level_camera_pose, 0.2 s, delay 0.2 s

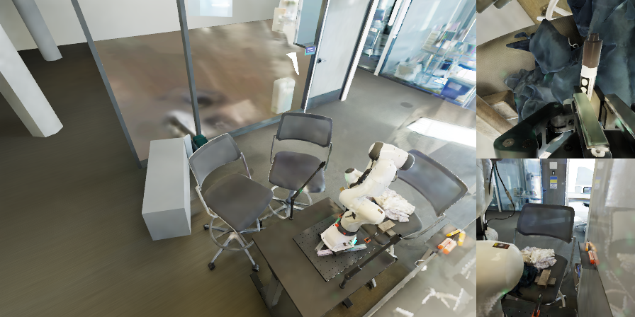R 958 1457 1096, 43 87 -25, 10 23 97, 15. Camera 1484, 0 66 75, 100 0 0
R740864524543587475510523597015

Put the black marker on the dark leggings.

R740867525543586474510524597000
